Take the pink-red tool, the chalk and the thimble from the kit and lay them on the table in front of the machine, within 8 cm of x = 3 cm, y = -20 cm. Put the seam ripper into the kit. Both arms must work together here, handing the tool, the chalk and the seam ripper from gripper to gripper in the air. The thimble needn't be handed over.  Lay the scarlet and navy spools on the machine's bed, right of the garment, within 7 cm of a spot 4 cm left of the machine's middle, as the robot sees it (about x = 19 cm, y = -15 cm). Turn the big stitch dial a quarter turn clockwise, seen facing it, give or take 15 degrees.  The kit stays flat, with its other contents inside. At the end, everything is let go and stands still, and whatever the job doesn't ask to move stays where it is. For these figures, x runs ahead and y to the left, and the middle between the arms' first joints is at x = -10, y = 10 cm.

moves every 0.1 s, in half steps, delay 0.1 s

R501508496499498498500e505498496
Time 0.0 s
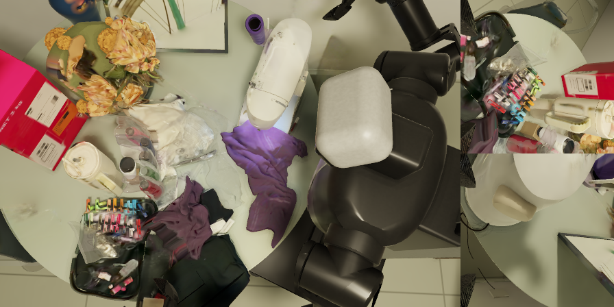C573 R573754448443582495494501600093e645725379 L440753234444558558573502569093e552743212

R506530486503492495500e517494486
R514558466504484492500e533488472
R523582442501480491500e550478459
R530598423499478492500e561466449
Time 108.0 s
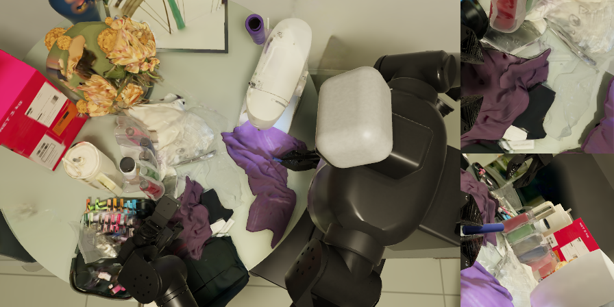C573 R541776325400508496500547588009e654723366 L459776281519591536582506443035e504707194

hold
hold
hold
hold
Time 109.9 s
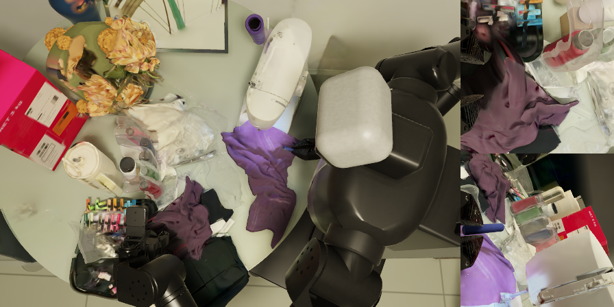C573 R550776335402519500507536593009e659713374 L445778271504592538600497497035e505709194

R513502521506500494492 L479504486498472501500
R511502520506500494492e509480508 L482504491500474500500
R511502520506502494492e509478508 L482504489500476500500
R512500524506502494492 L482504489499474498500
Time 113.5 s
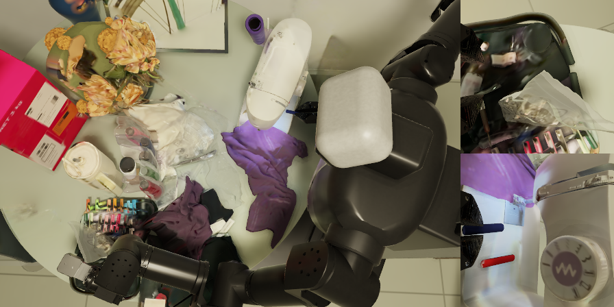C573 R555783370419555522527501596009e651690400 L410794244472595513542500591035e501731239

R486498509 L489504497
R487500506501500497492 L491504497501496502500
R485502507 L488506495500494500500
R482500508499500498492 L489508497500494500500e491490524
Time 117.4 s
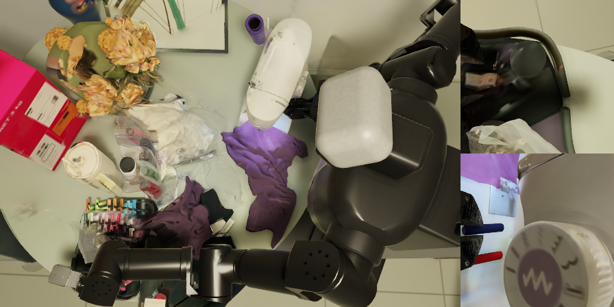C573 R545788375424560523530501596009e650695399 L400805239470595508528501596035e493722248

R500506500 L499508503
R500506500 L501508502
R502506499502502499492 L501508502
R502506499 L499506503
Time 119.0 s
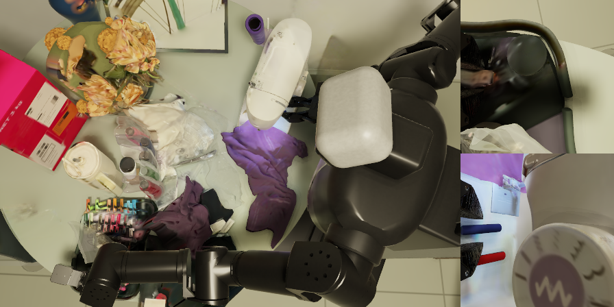C573 R545791375424560524530500595027e651698397 L399810240471595509528500596021e491720247

L502502499500500500488
L502504499
hold
hold
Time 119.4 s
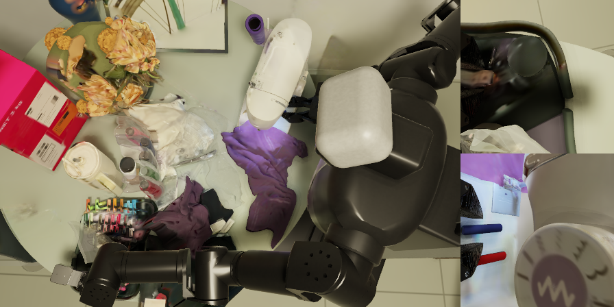C573 R545791375424560524530500595027e651698397 L399810240471595509528500596021e491720247

hold
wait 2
R520476489501498502500 L502476499
R540452481502494506500 L502454499
R546452466504482513500 L509440508501506508490
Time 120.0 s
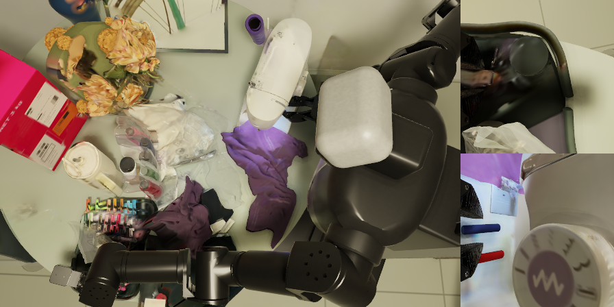C573 R548785374421557524529500596027e650695399 L400805240471595509528499596021e493723247

R543462459508474518500 L523436518502510514490
R537482471508480512500 L526458517500510513490
R526492483506486506500 L519474513499510509490
R517492486504490505500 L516480512501508508490
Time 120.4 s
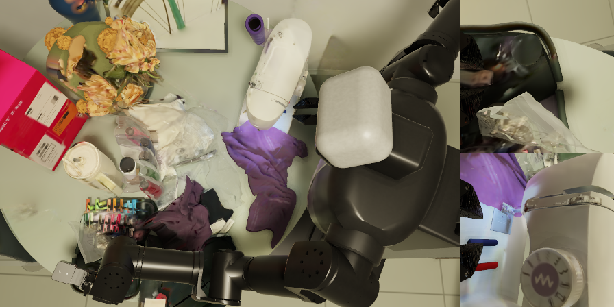C573 R554778367413546514515497599027e649689402 L404796244465593513534499594021e501731245

R515490487504490505500 L515480508501506508490
R515488487504490507500 L518480509501506508490
R513490489504492507500e508496493 L516480512502506508490
R514492491502492508500 L516482512502506506490
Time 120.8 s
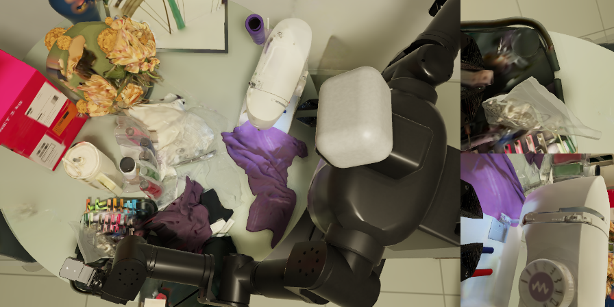C573 R556776365410542510509495600027e648688403 L407792245461591516538500593021e506735242

R514490491502490508500 L516480512500506506490
R514490491504490507500 L516478510501506508490
R511488490504490507500 L516478510502506508490
R511488490504492507500 L518480511502506508490
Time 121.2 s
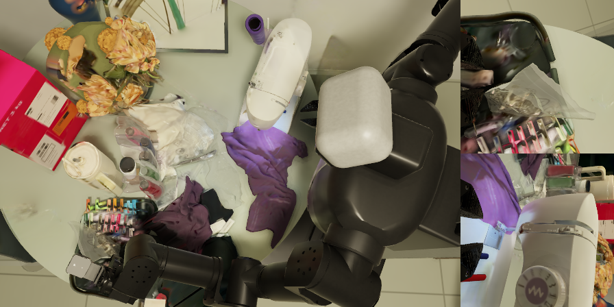C573 R558773362407536504502494600027e649687402 L410788248457588519542501591021e511738241

R511490490504492507500 L516480510501506508490e527516504
R511490490504492507500 L516480512501506508490e527516506
R511490490504490507500 L518480515502506508490
R511488490504490507500 L518480511502506508490
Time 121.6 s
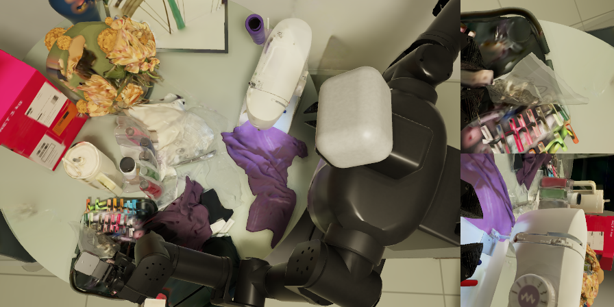C573 R561770359405530498495491599027e650687402 L413783251453585522546502589021e516741240

R513488489504492507500 L518480511502508508490
R513488489502492508500e508500493 L516480512502508508490
R501496485504494507500 L518486511502506506490
R490504482506496504500 L521494514502504506490
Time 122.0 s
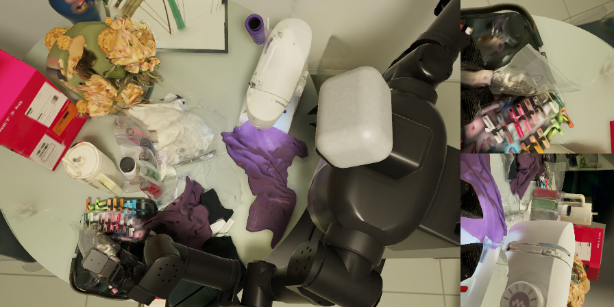C573 R563768357403525493490488599027e651687401 L416779253450583526550503587021e520743239

R483506480504496505500 L524500515502504506490e535514510
R482504478502496506500 L524500515502504506490
R484506478504496505500 L524500515502504506490
R484506478504496505500 L521500514502504506490
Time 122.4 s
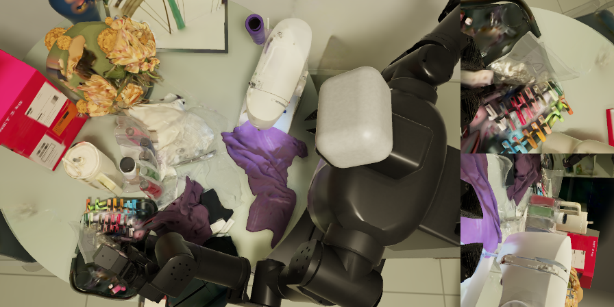C573 R560769352403522490487485598027e655691396 L420779256448581528553504585021e526746240

R484506478504498505500 L524500515502506506490
R484506478504498505500 L523498514502506506490e532508488
R489504485 L518500509e522504482
R487504487503498503500 L517498507501502504490
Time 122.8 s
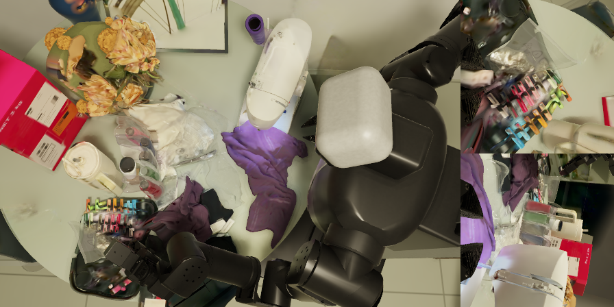C573 R557770347402519489485482597027e657696391 L425779259446578532556505583021e533748240

R485504480506496504500 L519498513502504506490
R484506478504496505500 L522500516502504506490
R484506478504496505500 L523500514502504506490e530504482
R484506478504496505500 L524498515502506506490e530504476
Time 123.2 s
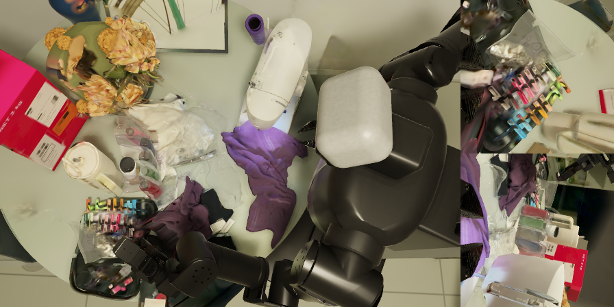C573 R554771342402516486483479596027e658700387 L428778263444575535558506581022e539749239

R484506478504496505500e509524470 L524498509500506506490
R484506478504498505500e509524470 L523498514502504506490
R483506480504498505500 L524500515501504504490
R487504487 L516500510e519498473
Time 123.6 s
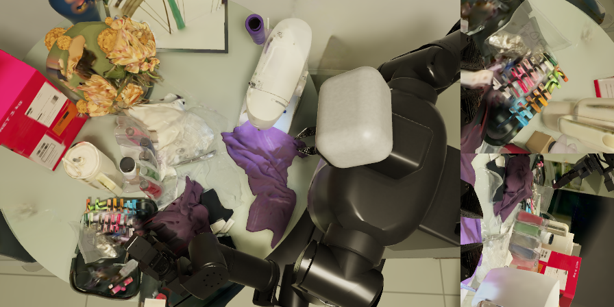C573 R551772337402512483481476595027e660704382 L433778265443573537561508579022e545749236

R486504488503498503500 L516500512501504504490e519498467
R482504483506498504500 L520496508500504506490
R481504479506498504500 L526498515502506506490
R481504479506498504500 L525500517502506506490
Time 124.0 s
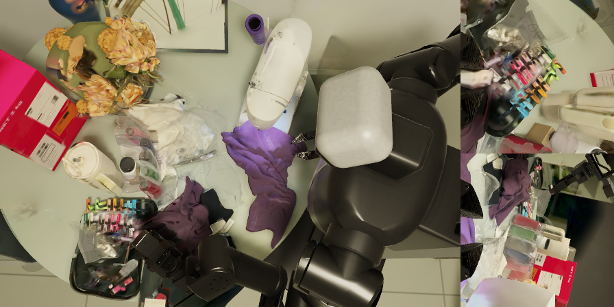C573 R548773333402510482480473594027e659708379 L436778268441571540563509577022e549749232

R479506481506498504500 L523500514502504506490e531496471
R479506481503498503500 L523498514502504506490e528494464
R479504480503496503500 L524498509500504506490
R481504479506496504500 L524498515502506506490
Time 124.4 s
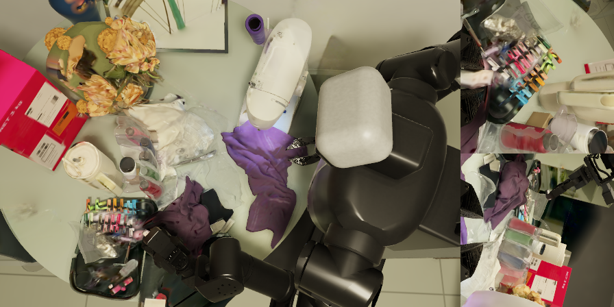C573 R544774328402508480478470593027e659712376 L440777271439567542565511575022e555749229

R486504488 L518500511e517494474
R484504488503500503508 L518500509501502504490e514492466
R479504486505500503508 L520498508500504506490
R476502485507498502506 L526500515499506504490
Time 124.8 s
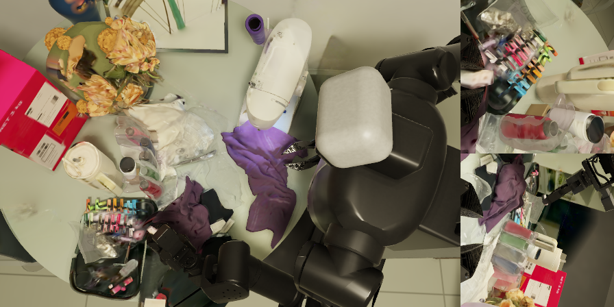C573 R541775325402507479478466591033e657716373 L444777274439565545567512574022e560747225

R474500485506498504500 L524500515501506504490
R474500485506500504500e496520474 L525498517502506506490e524488469
R474502485505500503500e497518472 L526500515502504506490e523484461
R475502487505500503500 L525498511500506506490
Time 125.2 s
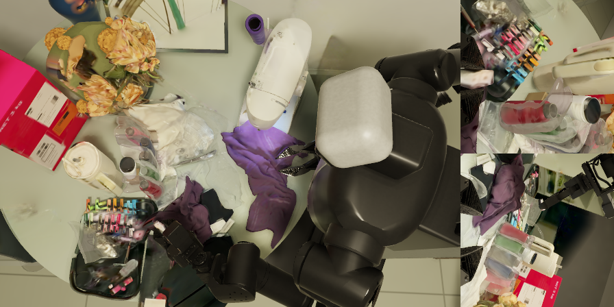C573 R536775321403505478477462590035e656719369 L448777277438562548569514571022e565746222

R474502490508500504500 L524498515502506506490
R482502491 L518500509
R482500491505500503507 L518500511501502502490e509486468
R477502488505498503507 L519498515501504504490e507482458
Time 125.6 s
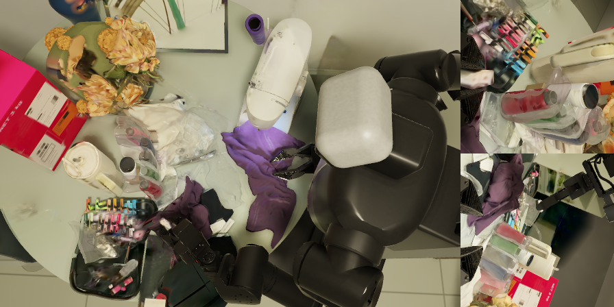C573 R532775319403504478478458588036e655722366 L452777280437560550570515570022e570743218

R472502490505500503506 L525498513500506506490
R472502490507500502500 L526500515500506506490
R473500488507500502500 L526500517501506504490
R472498490506500504500 L524500515502506506490e510482467
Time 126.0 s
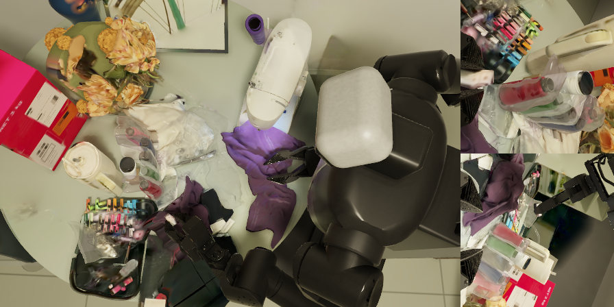C573 R527776316403504477478453586041e653726363 L456777283437557553572518567022e572740213

R471498488506500504500 L522498516502504506490e507478462
R473502488507500502500 L525502513499506504490
R480500492 L519498513
R479498494504502501508 L518500511501504504490
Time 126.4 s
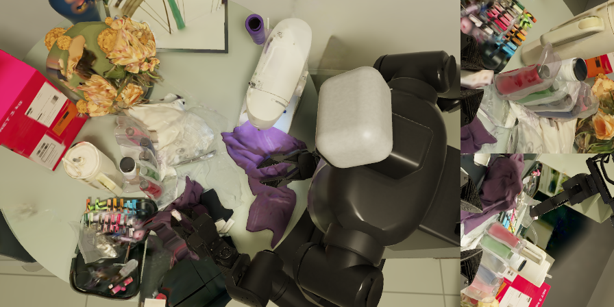C573 R522776314403503477479450584041e650729360 L460777286437554555574520565022e574737208

R475498493507502502508 L519496515502504506490e507482475
R472496490506500504506 L525502513501504504490e505480469
R470498493505500503500 L526502515501506504490
R470500493507500502500 L526502517502506506490
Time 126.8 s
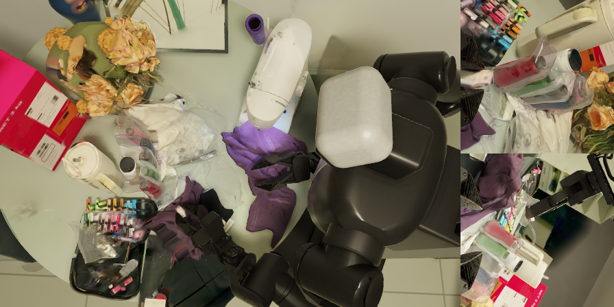C573 R517776312403502477480446582049e648732357 L464776289436551558575522563022e576734204

R472498490507502502500 L526502515500506506490
R472500492507502502500 L526504515501506504490
R472500490507500502500 L524502515501506504490
R480500496 L517502507e496488482
